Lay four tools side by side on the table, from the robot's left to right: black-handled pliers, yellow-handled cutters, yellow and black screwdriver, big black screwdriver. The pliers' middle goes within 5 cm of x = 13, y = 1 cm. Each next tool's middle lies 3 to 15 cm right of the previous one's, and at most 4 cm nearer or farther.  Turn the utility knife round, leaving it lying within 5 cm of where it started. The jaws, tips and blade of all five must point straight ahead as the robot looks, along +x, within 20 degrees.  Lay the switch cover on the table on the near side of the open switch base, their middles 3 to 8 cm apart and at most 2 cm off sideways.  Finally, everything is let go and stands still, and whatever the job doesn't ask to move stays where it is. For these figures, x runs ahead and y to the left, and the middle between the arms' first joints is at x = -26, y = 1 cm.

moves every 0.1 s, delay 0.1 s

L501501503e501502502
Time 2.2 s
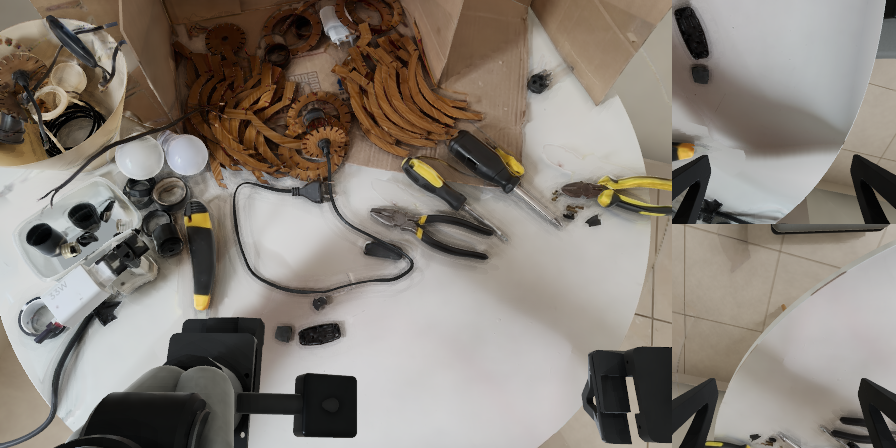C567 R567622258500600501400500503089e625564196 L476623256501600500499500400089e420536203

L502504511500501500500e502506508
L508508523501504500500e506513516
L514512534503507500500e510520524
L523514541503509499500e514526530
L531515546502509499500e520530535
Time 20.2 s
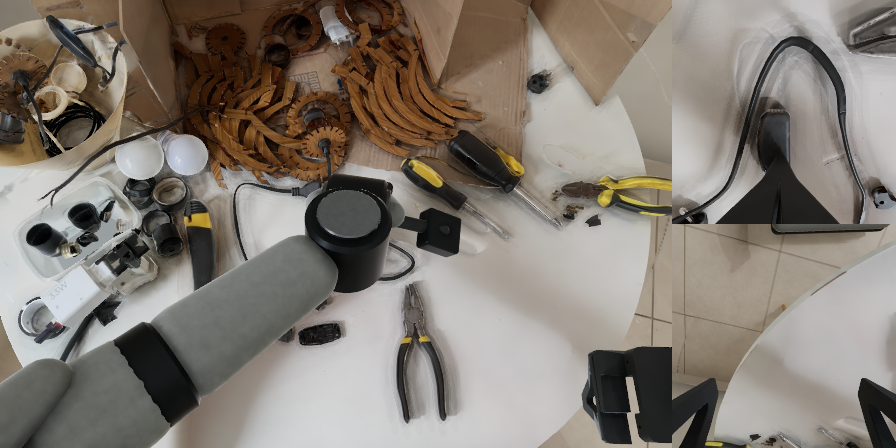C567 R567622258500600501400500503089e625564196 L505651304501600502484502401000e455569236

L488506491
L493507493
L498500493
L498494493
L497489494
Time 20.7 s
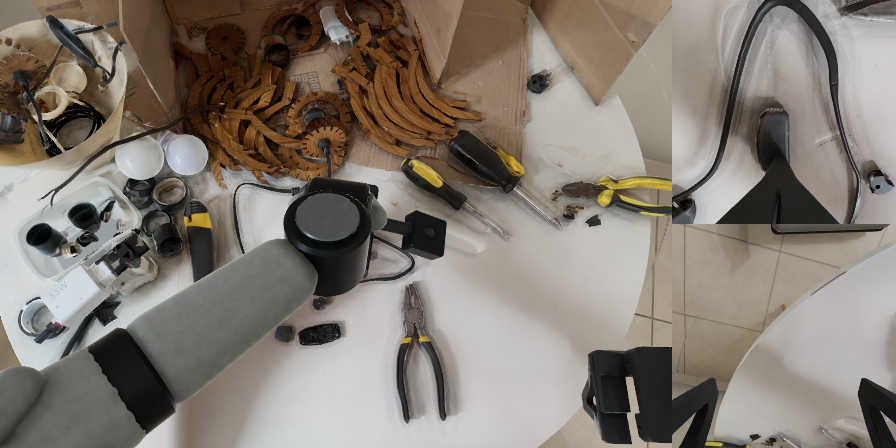C567 R567622258500600501400500503089e625564196 L501651303501600502484502401000e452568235

L498484497
L500482501499500501537
L503485501499500501537
L504492499499499500528
L502497497499499500508
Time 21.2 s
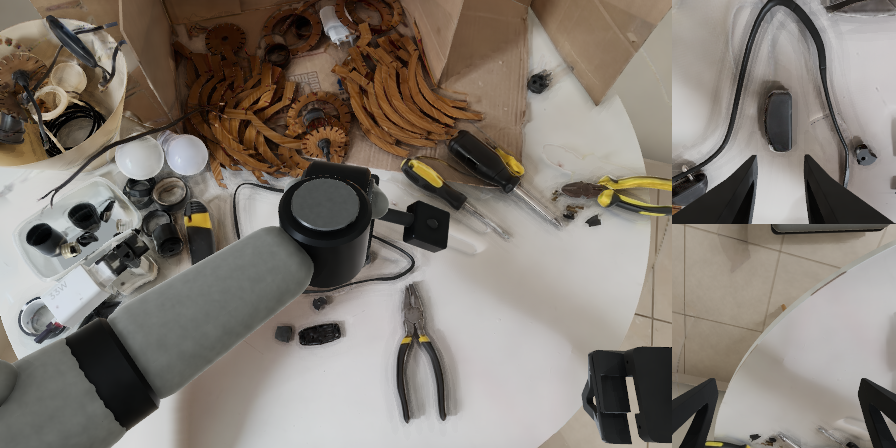C567 R567622258500600501400500503089e625564196 L501644304500600501484501401033e451565235

L502500496
L502500496
L502500496
L502501496
L501500498
hold
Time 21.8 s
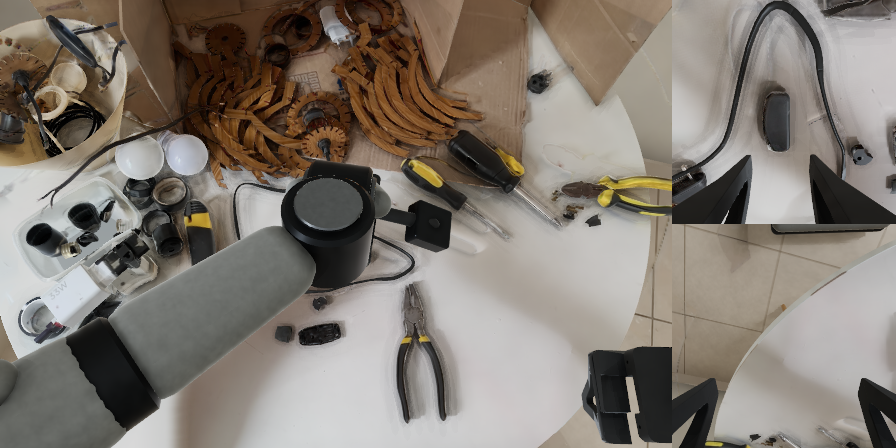C567 R567622258500600501400500503089e625564196 L501644303500600501484501401036e451565235

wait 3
L503508501
L505517501500499500500
L504520501
L500518501
L498512502
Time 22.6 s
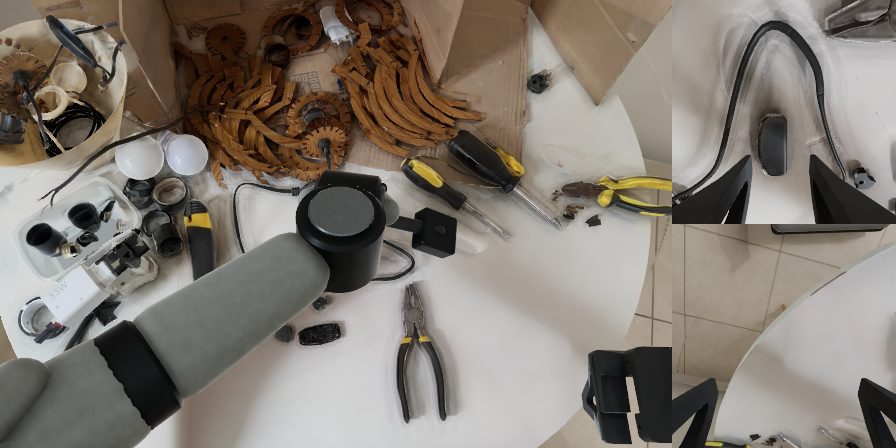C567 R567622258500600501400500503089e625564196 L503648302500600499485499401036e453567235

L499509502
L500507503
L500506503
L501504503
L501503504
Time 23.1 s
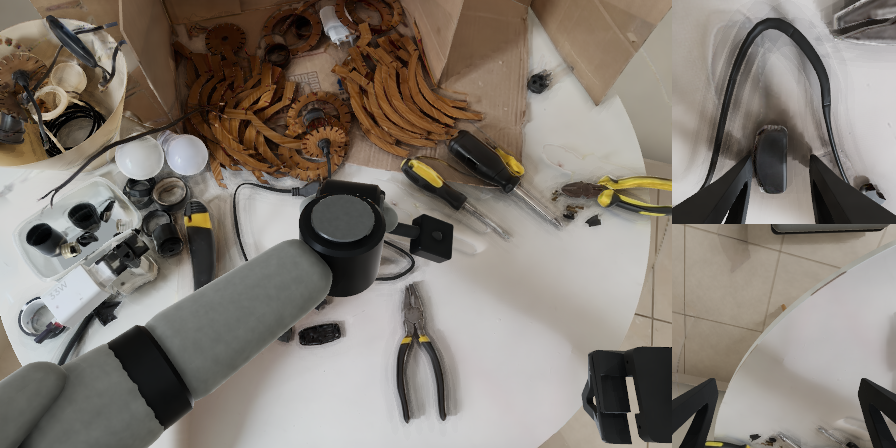C567 R567622258500600501400500503089e625564196 L503652302500600499486499401036e454569235

L500503504
L500504503
L499503502501500500494
L499503502501500500494
L499503501500500500488
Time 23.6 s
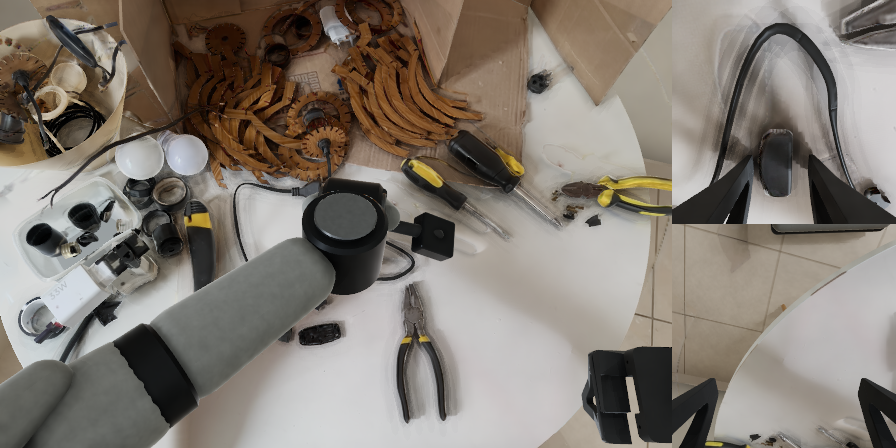C567 R567622258500600501400500503089e625564196 L504652303500600499486499401033e455569236

L499503502500500500488
L499503502501500500488
L498503501501501500489
L499503501501501500489
L499503501501500500494
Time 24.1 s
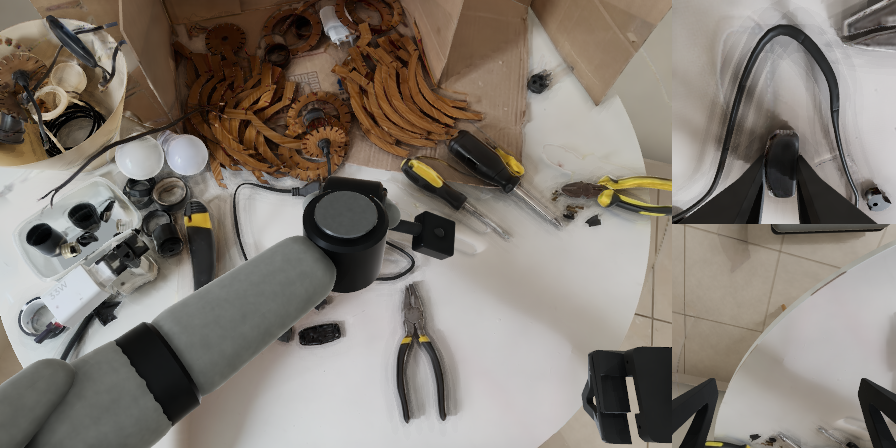C567 R567622258500600501400500503089e625564196 L504652303500600499486499401019e455570236

L499503501501500500494
L499494501501500500494
L499486501501500500504
L499475502
L495468502
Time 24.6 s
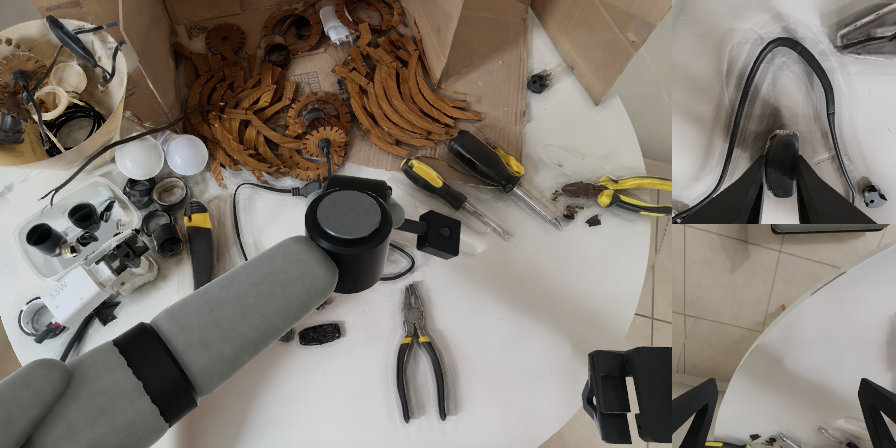C567 R567622258500600501400500503089e625564196 L505649303501600500485500401019e455569236

L494479502
L496492501
L496501499
L496502498
L496502498
L496502498
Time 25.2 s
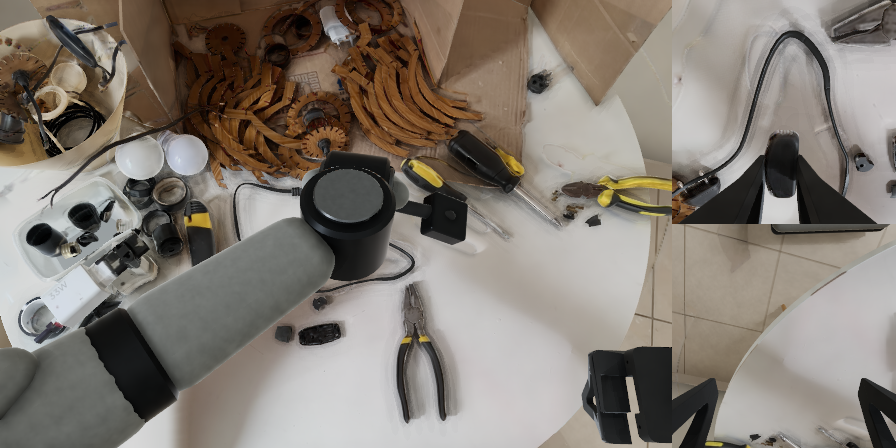C567 R567622258500600501400500503089e625564196 L505642304501600501484501401019e453564236

L497502499
hold
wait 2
L496499485
L493499471
L492500471
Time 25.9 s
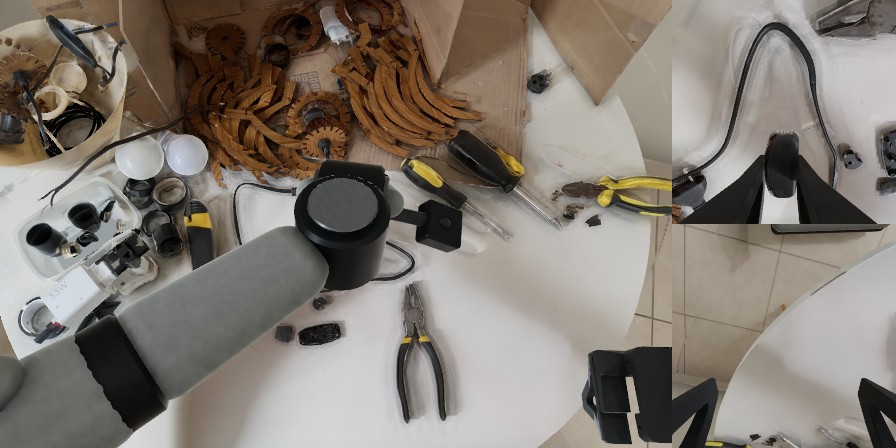C567 R567622258500600501400500503089e625564196 L503642300500600500485500401019e450564235

L489500474
L489498470
L489499465
L492500480
L491499481
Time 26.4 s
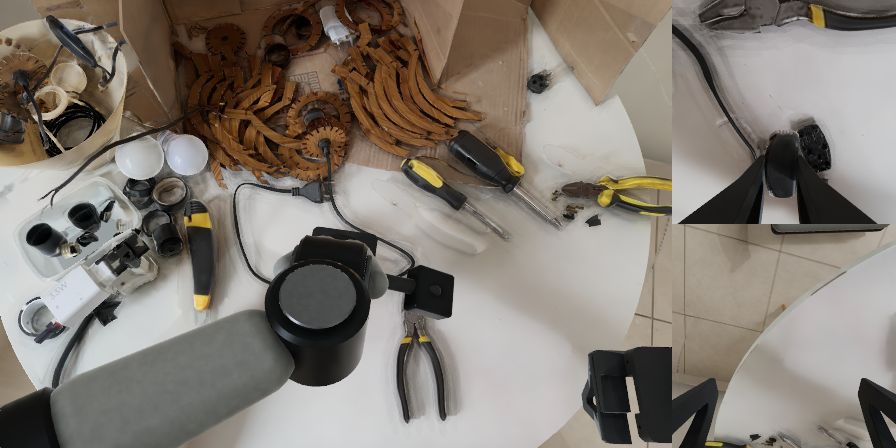C567 R567622258500600501400500503089e625564196 L499642284500600499485499401019e440562228

L491498474
L490499465
L488502466500501500500
L489501469
L492500476
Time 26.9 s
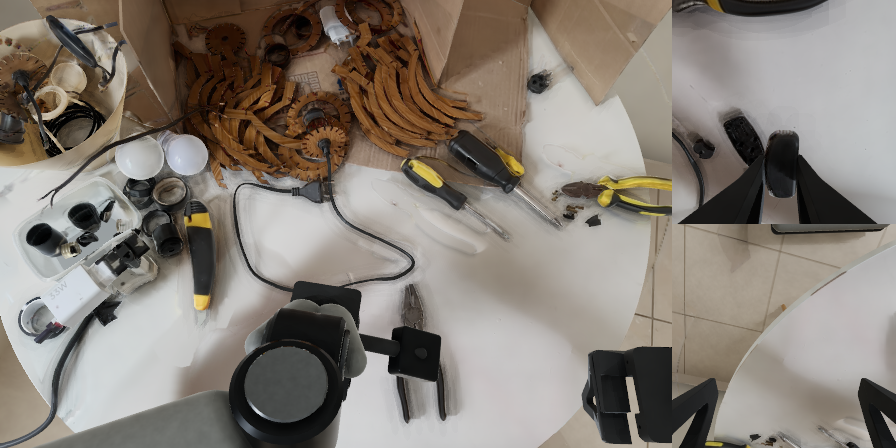C567 R567622258500600501400500503089e625564196 L495642269500600499484499401019e433559222

L495508489
L498513498
L500516499
L501509501
L503507502
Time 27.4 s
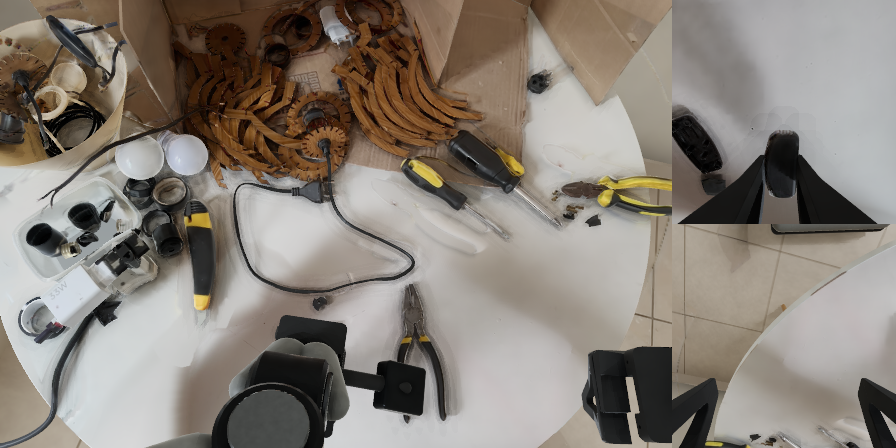C567 R567622258500600501400500503089e625564196 L492646263500600498486498401019e430560218

L504506504
L503508503
L503506503
L504503503
L503503504
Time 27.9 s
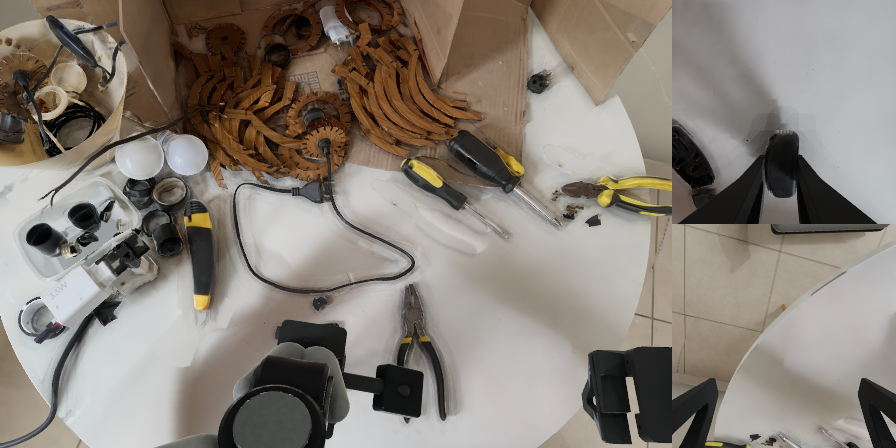C567 R567622258500600501400500503089e625564196 L492650263500600498486498401019e431562218

L504504504
L503505504
L503504504
L503502504
L503500504
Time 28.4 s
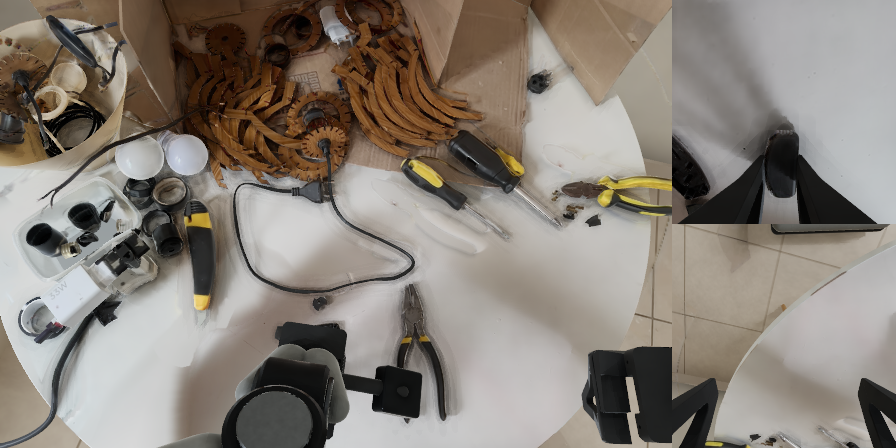C567 R567622258500600501400500503089e625564196 L492652263500600498486498401019e431564218

L504499504502501499514
L504499504502501500513
L503500502501501500510
L501499502
hold
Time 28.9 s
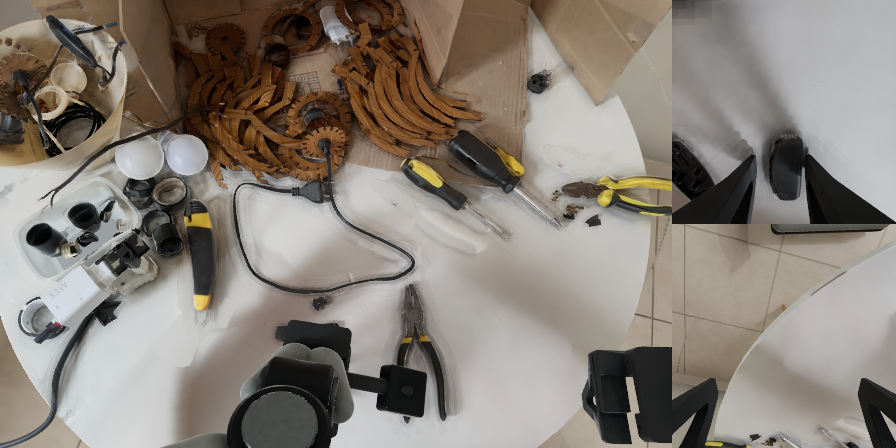C567 R567622258500600501400500503089e625564196 L493652264500600499485499401031e431563219

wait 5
L500483500
L500465500
L495455505500504500515
L488459510499508501515
L480477515499514501509
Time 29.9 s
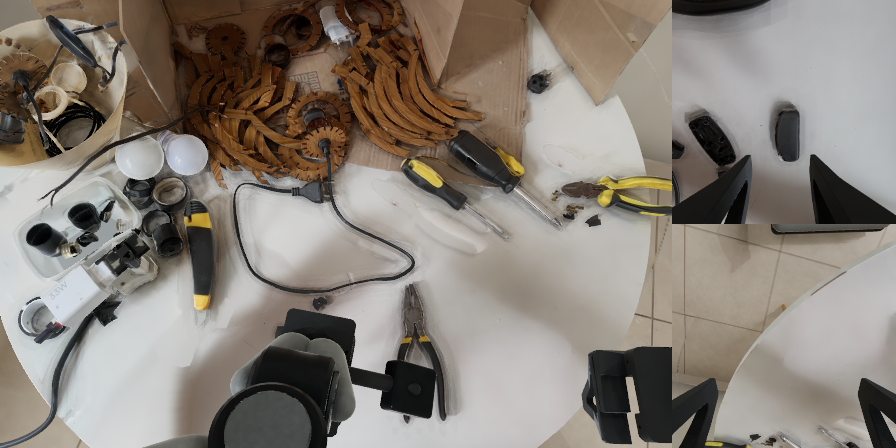C567 R567622258500600501400500503089e625564196 L494642264501600500481500402036e430557219

L477490519499518501500
L473500518497518502500
L472500519498518502500
L475498521499519502500
L475498520498519502500
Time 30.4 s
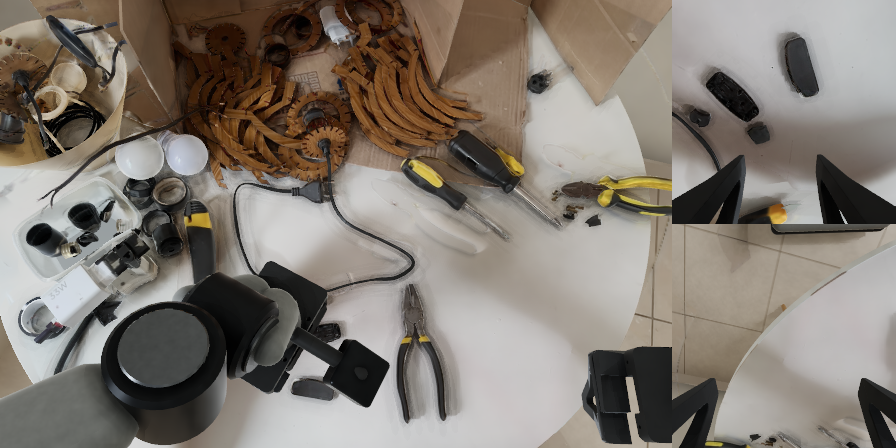C567 R567622258500600501400500503089e625564196 L485637272500600496452497412045e426548216

L476499519498518502500
L478498520499519502500
L479499520499519502500
L481499520499519502500
L480499520499519502500
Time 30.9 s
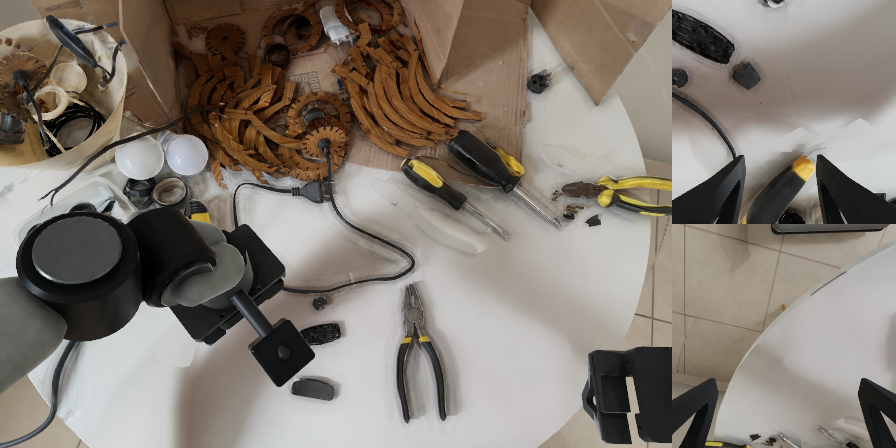C567 R567622258500600501400500503089e625564196 L471637283495600495423493436045e427548218

L482499519499519502500
L490499513499512501500
L493499510500510500500
L493499511500512500500
L490499513500510501500
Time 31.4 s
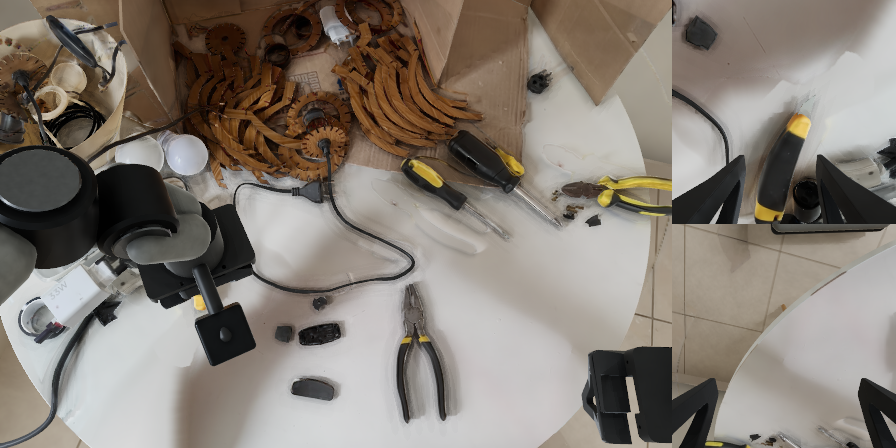C567 R567622258500600501400500503089e625564196 L463636290491599495410489459045e430550222

L495500509500507501500
L499500507500507500500
L498499507500506499500
L497500507500505500500
L498500505500504500500
